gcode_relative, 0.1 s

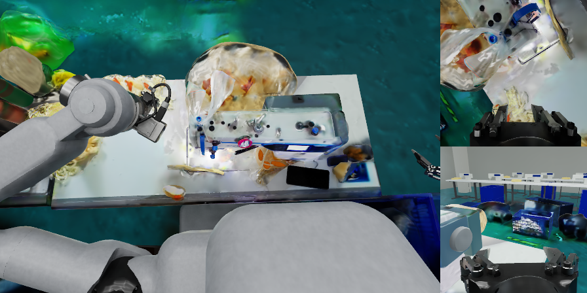R 303 -580 231, 86 44 -26, 46 -89 1, 88. L 405 202 292, 38 -4 -92, -77 54 -34, 38. Camera 106 29 945, 28 -1 -96, -4 -100 0

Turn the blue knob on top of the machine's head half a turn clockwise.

T2 G91 G1 X-0.2 Y-5.2 Z0.6 A0.9 B0.0 C-1.1 S36.8
